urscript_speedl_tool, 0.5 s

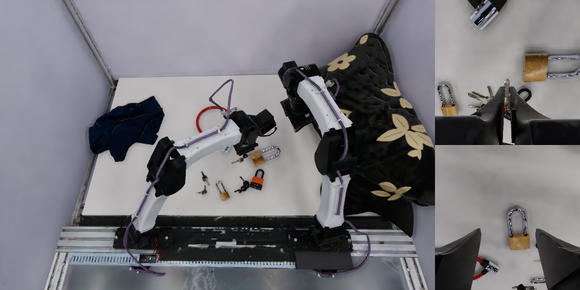R 248 796 553, 35 93 12, 29 1 -96, 70. L 57 850 467, -10 89 44, 92 -9 39, 6. Camera 965, -4 87 50, 100 4 0

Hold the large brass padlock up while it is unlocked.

speedl(in_tool([0.004, -0.023, 0.000, 0.07, 0.01, 0.05]), a=5) # right
rq_move(46) # right
speedl(in_tool([0.009, 0.113, 0.064, -0.14, 0.05, -0.03]), a=5) # left
rq_move(255) # left
